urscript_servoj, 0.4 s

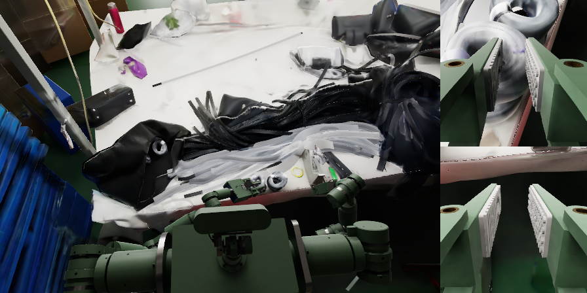R joints 123 -83 72 134 21 -145 -146, 318 -435 138, 29 1 -96, -2 -100 -2, 24. L joints -94 -114 157 -87 9 57 -4, 396 -189 86, 36 -72 -59, -90 -44 -1, 18. Camera -124 30 1277, 54 -3 -84, -7 -100 -1
servoj([2.1477, -1.4458, 1.2620, 2.3316, 0.3639, -2.5273, -2.5487]) # right
rq_move(185) # right
servoj([-1.6455, -1.9850, 2.7457, -1.5211, 0.1621, 0.9956, -0.0671]) # left
rq_move(200) # left

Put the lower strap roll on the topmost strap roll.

servoj([2.1461, -1.3964, 1.2417, 2.3385, 0.4392, -2.4991, -2.4793]) # right
rq_move(183) # right
servoj([-1.5940, -2.0194, 2.7041, -1.5137, 0.1843, 0.9910, 0.0038]) # left
rq_move(255) # left
